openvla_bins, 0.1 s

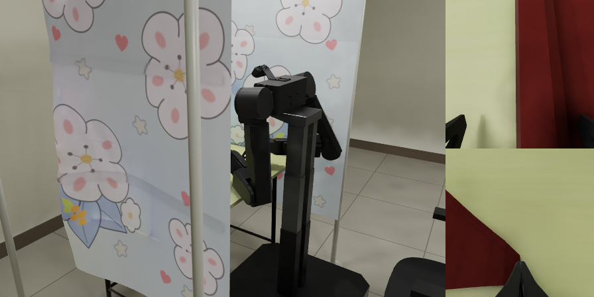R 111 44 2108, -69 37 62, 55 -29 78, 0. L -107 128 1890, -63 62 46, 54 -7 84, 100. Camera 795, 0 -94 -34

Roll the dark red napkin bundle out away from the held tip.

128 128 128 128 128 128 0 126 128 125 129 129 128 253
